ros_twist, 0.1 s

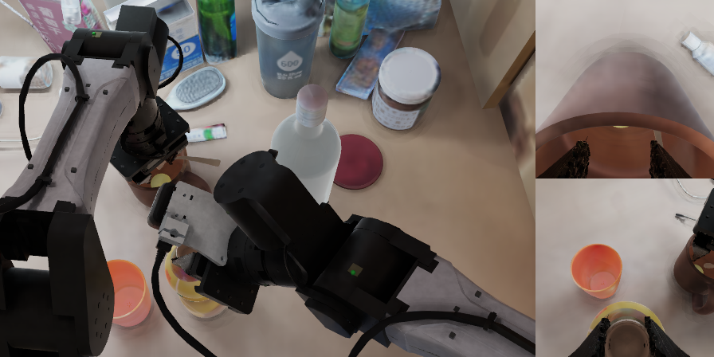R 252 91 203, 29 67 -68, 91 -40 0, 24. L 417 139 74, -2 0 -100, 61 -79 -2, 39. Camera 60 30 828, 39 -5 -92, -12 -99 0

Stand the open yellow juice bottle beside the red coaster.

right_twist: {linear: {x: -0.008, y: -0.018, z: 0.137}, angular: {x: 0.00, y: 0.00, z: 0.00}}
right_gripper: {position: 0.000}
left_twist: {linear: {x: -0.005, y: 0.010, z: 0.068}, angular: {x: 0.00, y: 0.00, z: 0.00}}
left_gripper: {position: 0.038}
